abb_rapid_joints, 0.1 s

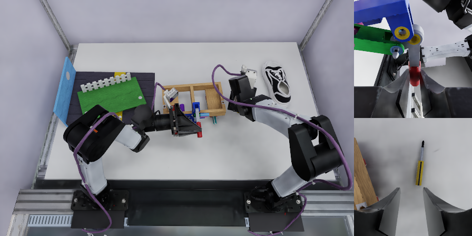R joints 22 91 52 -12 23 27, 367 -211 75, 69 -14 -71, -21 -98 -1, 37. L joints -37 106 31 78 46 -82, 218 -38 159, 12 -99 3, -19 1 98, 16. Camera -181 12 955, 48 2 -88, 1 -100 -2
T_ROB_R: MoveAbsJ [22.2,90.7,51.9,-12.1,22.7,26.5], vmax, fine, tool0;
T_ROB_R: g_MoveTo 36.8;
T_ROB_L: MoveAbsJ [-37.3,105.8,31.3,78.4,45.9,-82.4], vmax, fine, tool0;
T_ROB_L: g_MoveTo 15.7;

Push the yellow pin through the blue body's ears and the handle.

T_ROB_R: MoveAbsJ [21.2,92.9,52.0,-11.3,26.0,29.8], vmax, fine, tool0;
T_ROB_R: g_MoveTo 37.7;
T_ROB_L: MoveAbsJ [-37.4,105.9,30.9,77.2,45.3,-82.5], vmax, fine, tool0;
T_ROB_L: g_MoveTo 0.0;
